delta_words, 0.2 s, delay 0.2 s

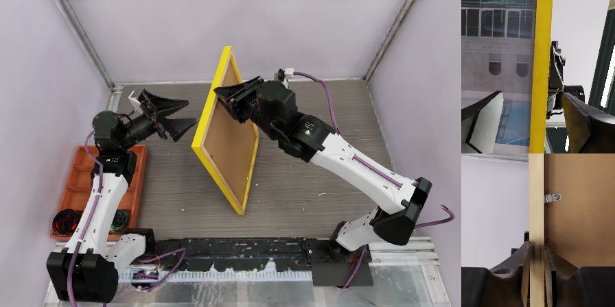R -36 532 479, -51 18 84, 25 97 -6, 15. L -124 559 441, 82 -8 56, -16 -98 9, 63. Camera 954, -2 87 50, 100 2 0

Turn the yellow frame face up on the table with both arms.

R left 5 up 10 tipaway 1 ccw 1 tipleft 3 close 15 L right 4 up 20 near 2 tipaway 3 tipright 1 close 1
